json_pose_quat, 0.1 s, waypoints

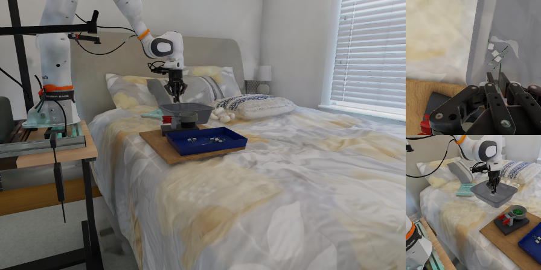R 550 81 162, 1 1 -100, 98 21 1, 15. Camera 164 -1309 344, 35 90 -25, 93 -36 0
{"arm": {"position": [0.550, 0.081, 0.162], "rotation": [0.001, 0.628, 0.778, 0.006], "gripper": 0.015}}

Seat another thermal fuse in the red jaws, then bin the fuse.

{"arm": {"position": [0.584, 0.105, 0.150], "rotation": [0.000, 0.600, 0.800, 0.003], "gripper": 0.028}}
